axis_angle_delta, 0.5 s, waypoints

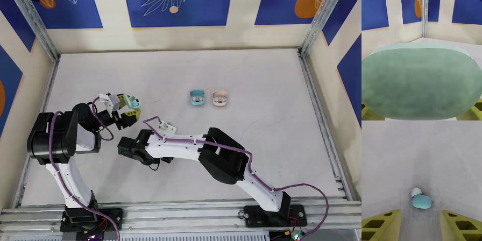R 258 51 34, 56 -30 -77, -45 -89 2, 37. L 372 169 137, 48 -88 -1, -88 -48 2, 58. Camera -179 -1 959, 51 0 -86, -2 -100 -2

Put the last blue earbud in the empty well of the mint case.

right position: 0.5 -0.2 0.2; rotation: -0.20 -0.96 -0.19 2.7; gripper: 3.7
left position: 0.0 0.0 0.0; gripper: 4.7
